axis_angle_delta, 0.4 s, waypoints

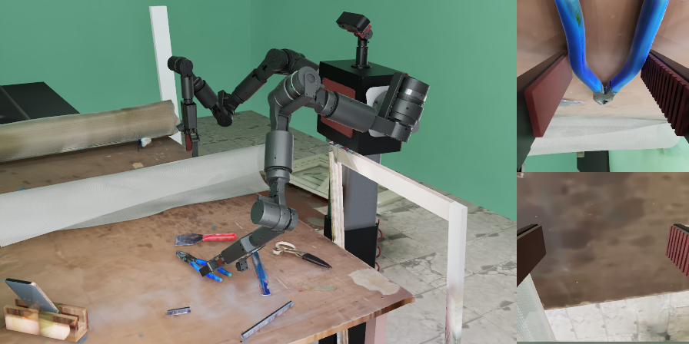R 428 -439 108, -4 -1 -100, 2 -100 1, 86. L 564 318 17, 38 -66 -65, 87 49 0, 55. Camera 940 1736 842, -32 -88 -34, -94 34 0

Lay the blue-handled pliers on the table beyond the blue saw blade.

right position: -0.1 0.1 -0.2; rotation: 0.10 0.98 0.14 0.1
left position: -0.1 0.4 1.2; gripper: 8.0
